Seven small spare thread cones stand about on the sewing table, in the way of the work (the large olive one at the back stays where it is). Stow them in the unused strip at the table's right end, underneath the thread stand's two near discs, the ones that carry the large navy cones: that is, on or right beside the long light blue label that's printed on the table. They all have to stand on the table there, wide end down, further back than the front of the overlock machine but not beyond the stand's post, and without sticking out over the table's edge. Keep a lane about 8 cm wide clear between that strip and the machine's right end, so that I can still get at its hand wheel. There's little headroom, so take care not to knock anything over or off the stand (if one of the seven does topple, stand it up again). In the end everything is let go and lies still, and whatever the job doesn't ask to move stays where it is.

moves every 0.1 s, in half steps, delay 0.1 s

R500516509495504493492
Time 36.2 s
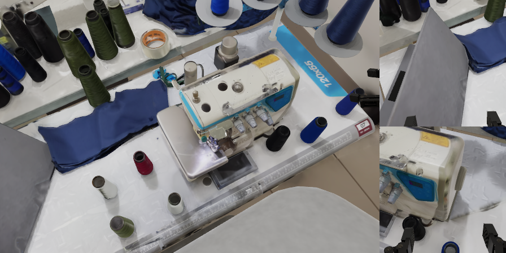C566 R589645339440560552566500575073e632634233 L387648263495561579600499508072e437648163

R499532517487506485492
R497558530476514475495e540458546
R503580541468524469500e543458572
R509594537470538475500
R518596542476550482500
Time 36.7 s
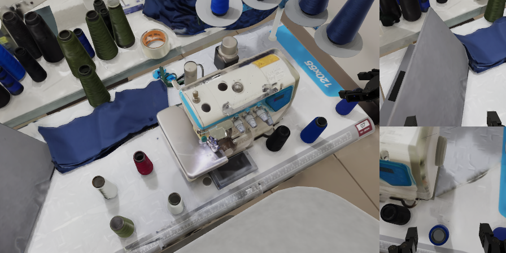C566 R591662349465580549582500557065e637630242 L387648263495561579600499508072e437648163

R515600538488562492500
R520616543495580497500e465574519
R510618529510592503500e437608483
R499616517522600506500e418618459
R485606489533600509500e406610428
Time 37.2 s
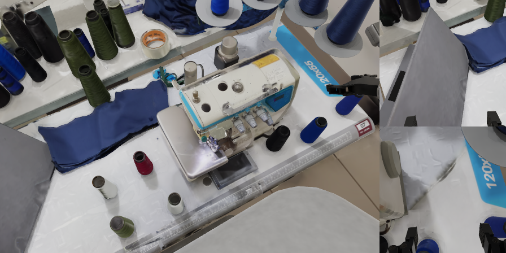C566 R595675358487576563597496524065e633635242 L387648263495561579600499508072e437648163

R476594462541596511500e398596411
R464578432545580508500e401570406
R452560424541556502500e413546423
R456548435532534498500
R469544445528526493500
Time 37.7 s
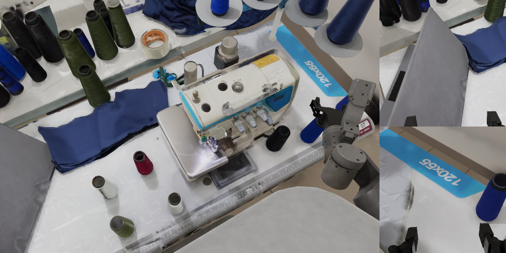C566 R591689347536542583592499461065e612651226 L387648263495561579600499508072e437648163

R472544447525522490500
R470544452520520490500e424530473
R474536466515514492500e432526481
R479528474511512496500
R490514489505506498500
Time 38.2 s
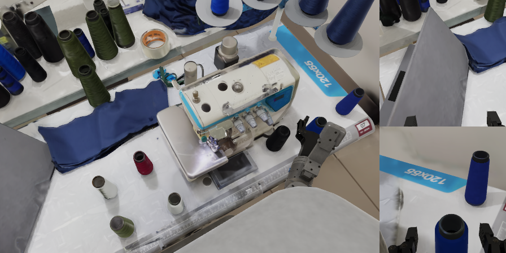C566 R587695338550525583585500448065e601656221 L387648263495561579600499508072e437648163

R495508497
hold
hold
R512510512503502499500
R525518525504504497500
R526516528504504495500
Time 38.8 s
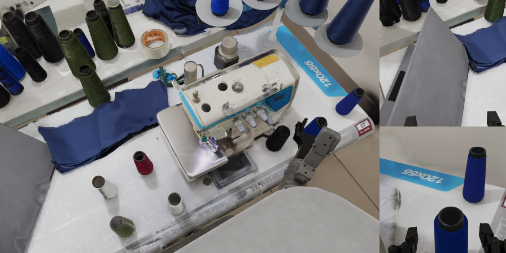C566 R588698340552523582584500446065e598658222 L387648263495561579600499508072e437648163

R519510525504502495500
R509506513503500499460
R505502504500500500460
R502500501500500500468
R502500501500500500484
